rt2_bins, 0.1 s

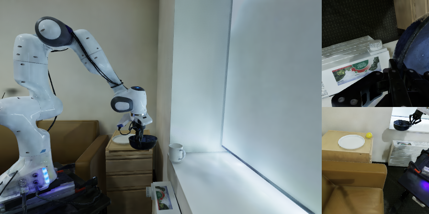R 438 -207 367, 20 17 -97, 83 49 25, 8. Camera -205 -846 709, 79 60 -13, 60 -80 1

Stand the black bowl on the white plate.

0 133 138 127 128 128 127 254
